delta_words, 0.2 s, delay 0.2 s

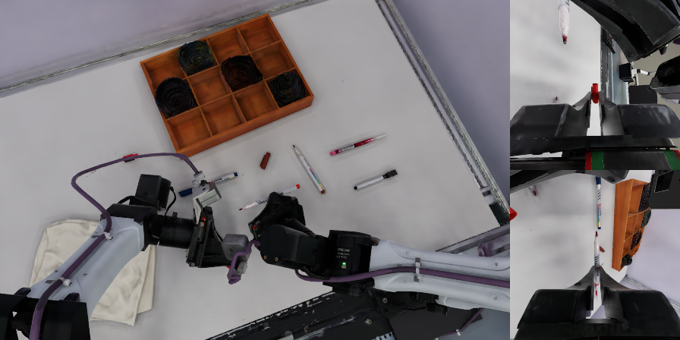R 34 664 125, -51 66 54, -21 -71 67, 9. L -51 689 17, 95 31 -11, 21 -83 -52, 13. Camera 755, 0 96 27, 100 0 0

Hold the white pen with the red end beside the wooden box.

R up 6 near 21 tipaway 14 ccw 17 tipright 6 close 9 L right 0 tipaway 0 close 13
